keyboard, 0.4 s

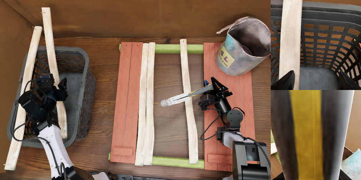R 202 935 284, -36 -8 93, 58 -80 15, 35. L -444 863 289, 4 45 89, 100 -2 -3, 52. Camera 1128, -12 96 26, 99 13 0

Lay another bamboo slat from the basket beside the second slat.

R> d1 r1 s18 i1 q11 l2 x35 L> a24 f24 s6 k2
